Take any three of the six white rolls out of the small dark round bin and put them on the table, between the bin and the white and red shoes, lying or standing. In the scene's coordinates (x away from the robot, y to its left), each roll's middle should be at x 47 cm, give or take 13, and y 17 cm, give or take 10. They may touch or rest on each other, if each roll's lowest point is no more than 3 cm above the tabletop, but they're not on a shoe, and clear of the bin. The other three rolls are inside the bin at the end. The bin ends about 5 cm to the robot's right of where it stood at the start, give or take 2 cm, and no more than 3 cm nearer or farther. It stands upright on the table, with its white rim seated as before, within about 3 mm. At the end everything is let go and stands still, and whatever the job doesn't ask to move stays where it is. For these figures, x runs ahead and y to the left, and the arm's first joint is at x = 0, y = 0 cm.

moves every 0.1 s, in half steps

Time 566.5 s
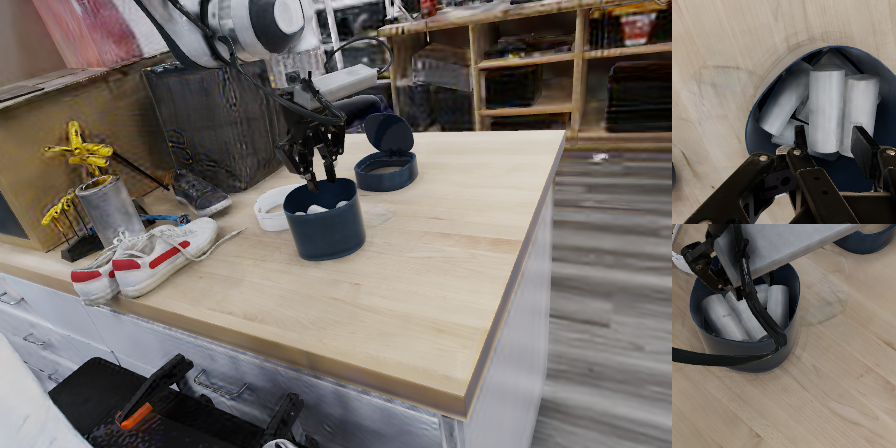C528 R476580432501600496425498434039e436448344

R489488502509496502500
R489488502509496502500
R489488502509496502500
R492490501509496502500
R494492498506498502500
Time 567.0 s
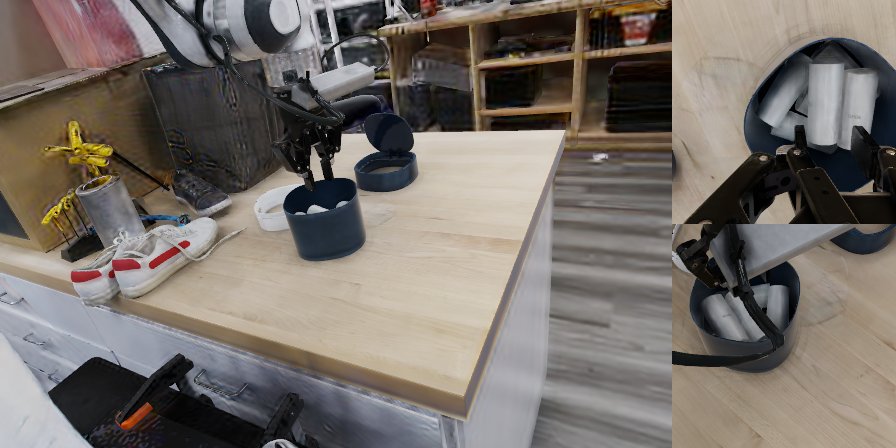C528 R475578432500600499426499432039e436447343

R497496498
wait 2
R500502503
R500502503
R502502504
R502502504
R502502504
R502502504
R502502504
R502524501
R502548501
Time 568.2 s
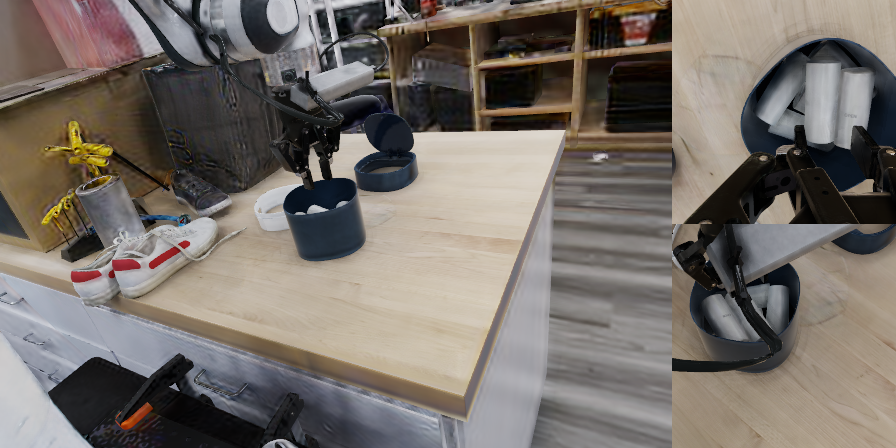C528 R474578432500600500427500432039e435447342

R502566501
R501574498
R504568498
R507550498
R508538499
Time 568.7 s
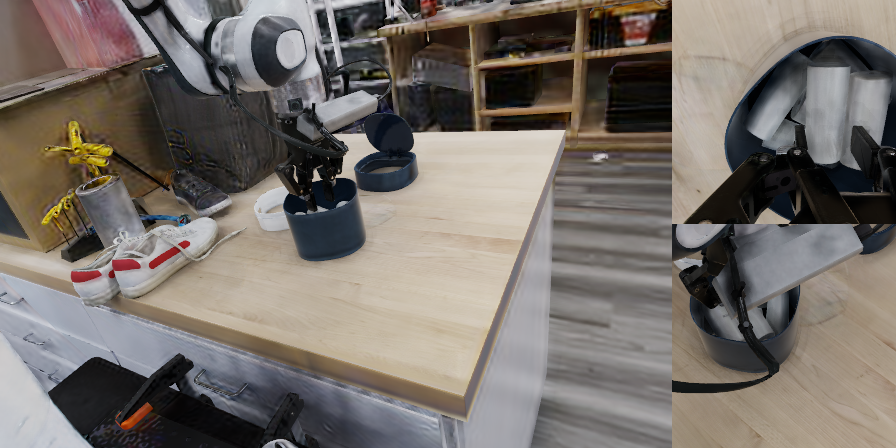C528 R473589432498600501426499432039e439450347

R511532498
R513526500
R513526500498500493500
R513526500498500493500
R513524500496500495500
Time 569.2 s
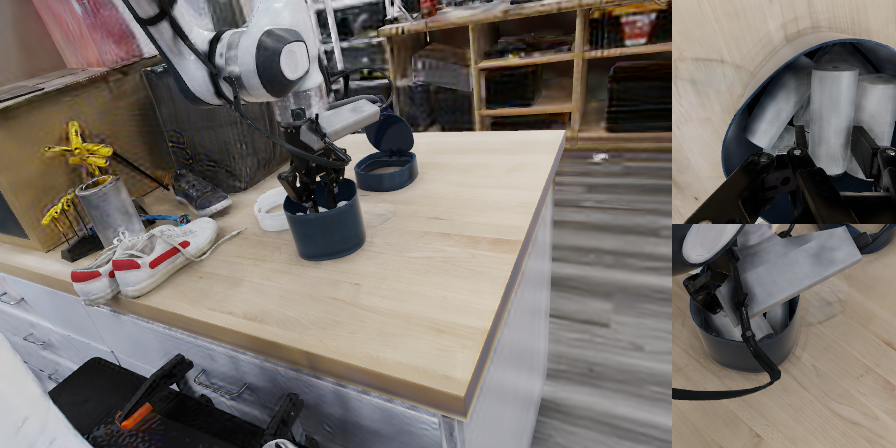C528 R474592432498600501426499432039e440452348

R511526498496500495500
R512528501496500495500
R512528501496500495500
R510524500496500495500
R510520500496500495500
